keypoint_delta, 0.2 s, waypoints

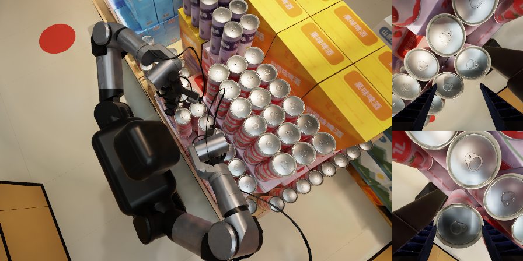R 45 930 153, 4 99 15, 97 -1 -23, 77. L -88 891 382, 10 99 -2, -27 1 -96, 90. Camera 1145, 0 96 28, 100 0 0

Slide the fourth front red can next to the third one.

R492501512507500491488501505 L495501509499499494501500503
